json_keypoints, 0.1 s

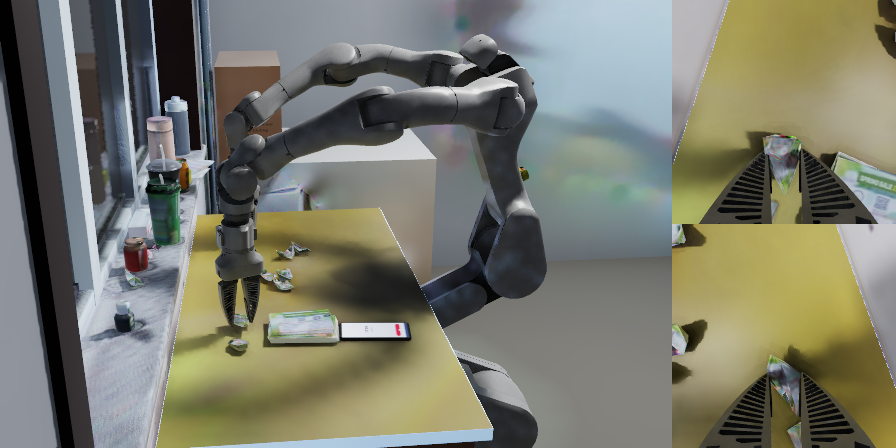R 605 -264 29, 2 5 -100, 94 -34 0, 37. L 598 249 28, 1 -5 -100, -93 -38 0, 38. Camera 531 1788 811, -9 -93 -34, -100 10 0
{"right": {"points": [602.2, -269.7, 148.4, 577.8, -254.6, 28.5, 631.5, -273.8, 28.7]}, "left": {"points": [595.9, 254.8, 148.0, 571.0, 238.1, 28.3, 624.4, 259.7, 28.0]}}

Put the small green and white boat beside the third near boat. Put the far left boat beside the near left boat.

{"right": {"points": [602.4, -269.4, 142.8, 578.0, -253.8, 22.9, 631.7, -272.8, 23.0]}, "left": {"points": [595.3, 254.9, 141.4, 570.5, 238.4, 21.7, 623.5, 259.7, 21.4]}}
